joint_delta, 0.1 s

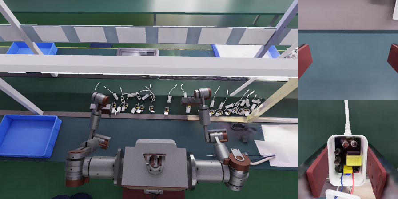R joints 142 -85 -101 -72 11 111 10, 585 -285 73, 21 0 -98, -1 -100 0, 34. L joints -115 -87 105 -108 -11 132 -20, 465 427 87, -2 1 -100, 0 -100 -1, 84. Camera -127 9 1393, 50 3 -86, 4 -100 -2

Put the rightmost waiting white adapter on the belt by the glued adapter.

R485524507525512458479488
